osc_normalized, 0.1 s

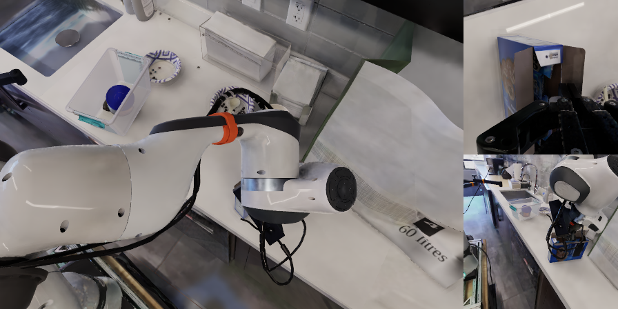R 479 -151 180, 8 49 -87, 15 86 49, 5. Camera 201 -308 949, 35 29 -89, 66 -75 1

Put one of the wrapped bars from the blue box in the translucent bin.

[0.000, 0.000, 0.000, 0.000, 0.000, 0.000, 0.85]
